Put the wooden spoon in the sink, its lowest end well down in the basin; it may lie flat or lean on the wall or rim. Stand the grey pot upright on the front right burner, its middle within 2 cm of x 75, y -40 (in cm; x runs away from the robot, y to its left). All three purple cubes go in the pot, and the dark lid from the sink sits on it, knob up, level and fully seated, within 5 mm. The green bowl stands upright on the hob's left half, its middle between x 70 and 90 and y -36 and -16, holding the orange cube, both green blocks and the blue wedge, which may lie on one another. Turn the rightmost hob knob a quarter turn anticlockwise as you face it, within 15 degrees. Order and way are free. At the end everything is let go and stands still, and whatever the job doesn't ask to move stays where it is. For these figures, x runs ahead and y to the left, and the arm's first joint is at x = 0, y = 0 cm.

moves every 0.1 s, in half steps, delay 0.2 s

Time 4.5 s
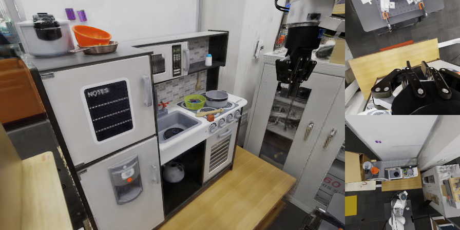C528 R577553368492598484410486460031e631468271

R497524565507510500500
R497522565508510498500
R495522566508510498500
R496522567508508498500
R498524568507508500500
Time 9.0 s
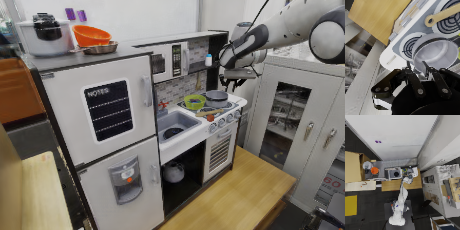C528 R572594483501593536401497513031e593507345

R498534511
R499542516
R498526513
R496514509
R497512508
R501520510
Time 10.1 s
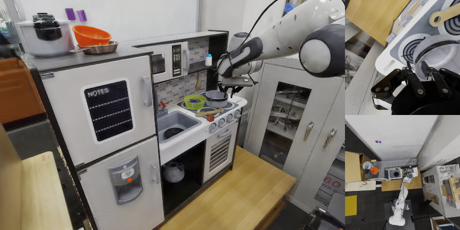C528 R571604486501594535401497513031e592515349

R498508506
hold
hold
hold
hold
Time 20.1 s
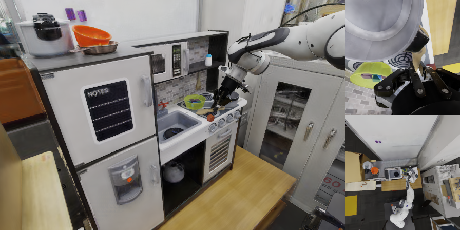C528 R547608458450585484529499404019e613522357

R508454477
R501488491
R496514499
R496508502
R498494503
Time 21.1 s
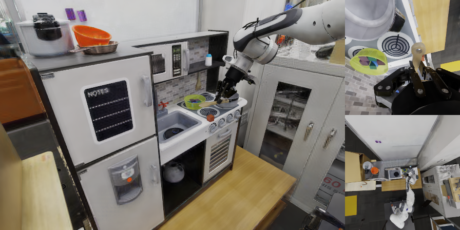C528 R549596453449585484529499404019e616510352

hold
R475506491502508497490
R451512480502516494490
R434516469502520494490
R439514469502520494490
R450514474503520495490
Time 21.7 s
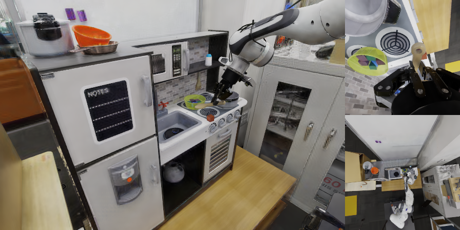C528 R542598451451586488522499402019e614507350

R448514473502520494490
R442514471502520494490
R446514474502518494490
R447514475503518495490
R447514475502520494490
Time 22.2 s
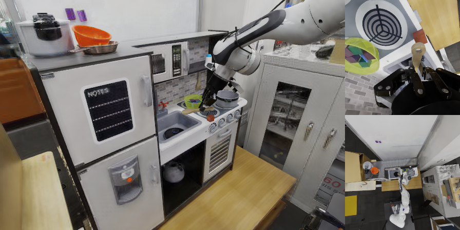C528 R527601444454589498504500400019e606501345

R446514474502520494490
R446514474502520494490
R449514476502520494490
R449514476503518492490
R446512476503518492490
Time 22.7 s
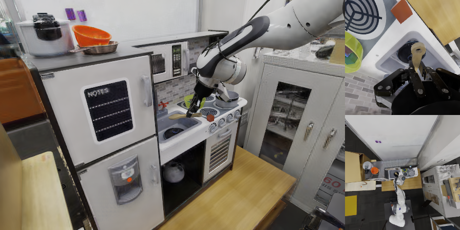C528 R511605437457590506487501401019e597499341

R446514476502520494490
R448516477502520494490
R448516480503520495490
R446516481504520493490
R444518480503520492490
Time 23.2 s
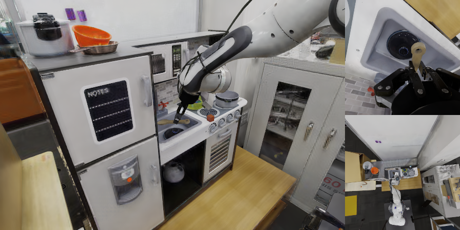C528 R497609430464592514471503404019e585500336

R452526482502518494490
R457532486502514494490
R481522497502508497490
R494524506
R506528509
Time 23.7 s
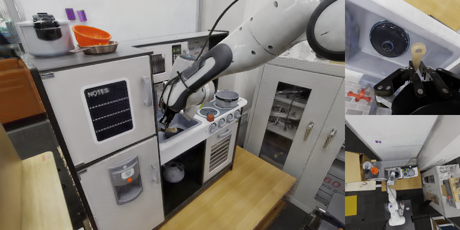C528 R484615423470593520457506410019e574505332

R506536506
R496528502
R496516502
R501512503
R501516503
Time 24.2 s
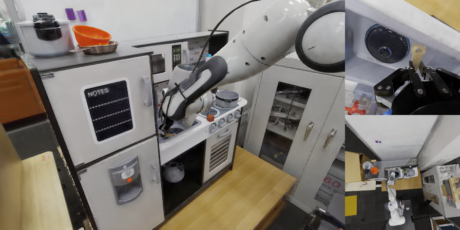C528 R484622424471593521457506410019e572509333

R499516504
R499508504
R501508503
R501510503
R499510502
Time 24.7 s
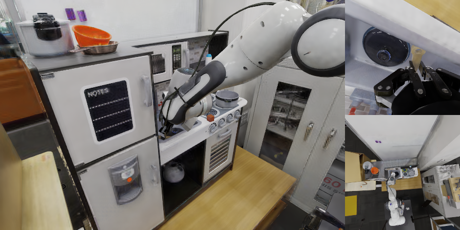C528 R484625424471593521456506410019e571511334

R498504503
hold
hold
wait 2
R501498503500500500514
R501498503500500500509
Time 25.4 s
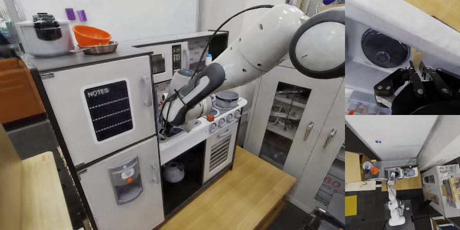C528 R484627424471593521457506410019e571512334

R501498503500500500509
hold
R504482493
R507462493
R525448502499508502500
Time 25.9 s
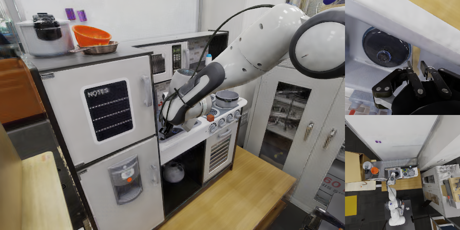C528 R484626425471593521457506410027e571511334

R542452513496514502500
R556466528495520504500
R557474530495522504500
R557476530495522504500
R557478530495524504500
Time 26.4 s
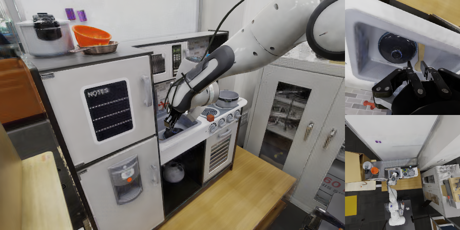C528 R491616428471593522448504414027e575504332

R557476533494524506500
R556478535494524506500
R552480537492524504500
R551480539493524503500
R548480544495524504500
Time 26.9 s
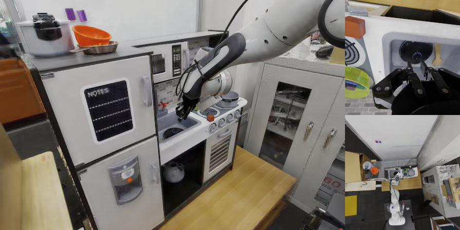C528 R505610437471593524431497428027e581500333

R547480545494524506500
R546484547494522506500
R543484550494522506500
R541486554495524504500
R540486553495524504500
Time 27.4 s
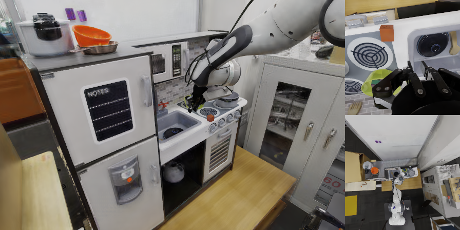C528 R519605450472593525416490447027e585500336

R538486554495524504500
R541486554494524506500
R542488556492524504500
R537486556494524506500
R520492535496514502500
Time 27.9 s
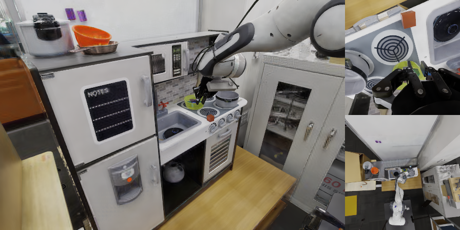C528 R530601464474593527407483467027e587505341

R517494528497510501500
R518494527496514502500
R525492535496514502500
R516496523497508501500
R509498518499508502500
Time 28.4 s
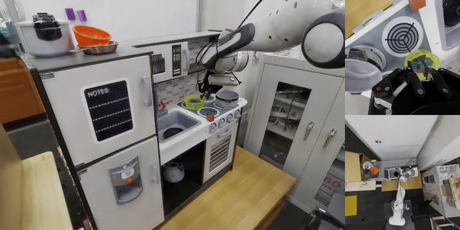C528 R537598474475593528404480482027e588511345

R509496516499508502500
R513496516497506501500
R512498515497506501500
R508498513499506502500
R507498512500506500500
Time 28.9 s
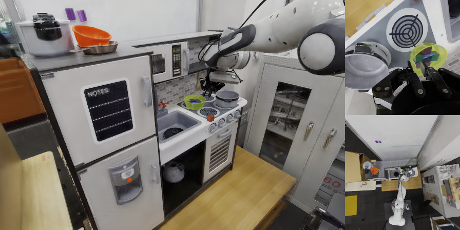C528 R540598478475593528403478488027e590514348

R508498513500506500500
R508498510
R504500505
hold
hold
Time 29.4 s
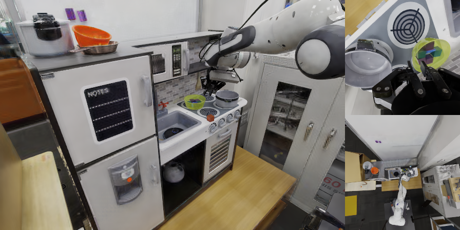C528 R541597481476593529403477491027e590517349

hold
hold
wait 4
R498516503497500501500
R494528506
R492534509
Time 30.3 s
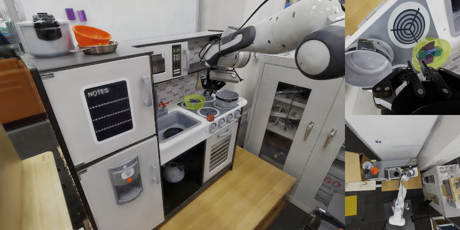C528 R542597481476593528403478492027e590517349

R491520506
R492510504
R495508504
R495516504
R496516507
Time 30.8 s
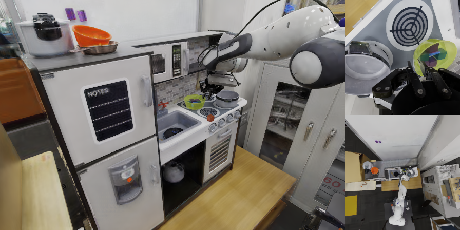C528 R540603482476593528403478492027e589523351

R494512506
R494510506
R496508502
R496502502
hold
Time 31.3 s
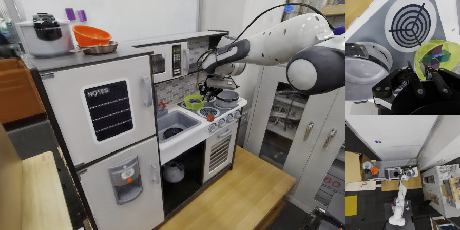C528 R540607483476593528403478492027e589526352

hold
hold
hold
R500500500500500500473
R500500500500500500473
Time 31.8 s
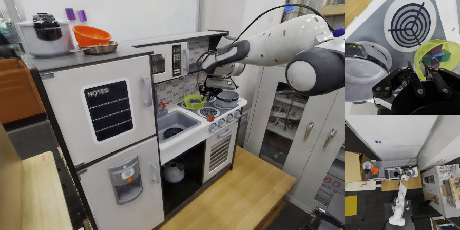C528 R539607484476593527403478492027e589527353

R500498500500500500476
R500498500500500500487
hold
hold
R502490497
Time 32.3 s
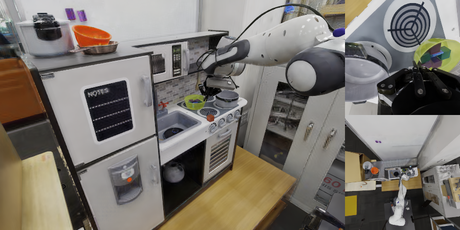C528 R539607484476593527403477492004e589527352

R506480494
R517478478500506500497
R528482461500512500497
R537494448501516498497
R539496444501518498497
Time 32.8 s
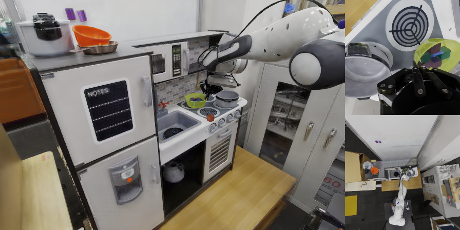C528 R541604481477593528403477495004e590521351

R541498448500518500497
R539498452500516500497
R525498469500510500497
R520500473503508499497
R518504476503510499497
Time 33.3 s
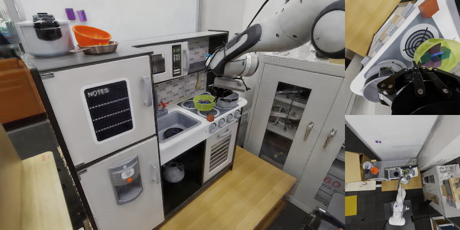C528 R551603469481593530403478509004e590504341

R523504472501510498497
R514498478500506500497
R512500486500504500497
R512506489500504500497
R512508489502504501497
